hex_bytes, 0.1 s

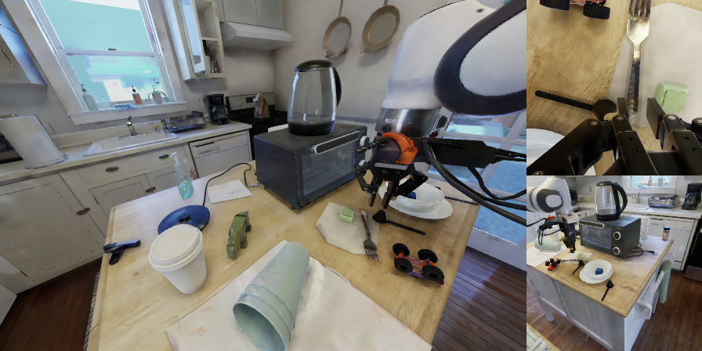R 265 265 328, 0 100 0, -94 0 35, 25. Camera 351, -3 47 88, 100 7 0

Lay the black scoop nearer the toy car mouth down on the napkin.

7817A48027FF800761B8C
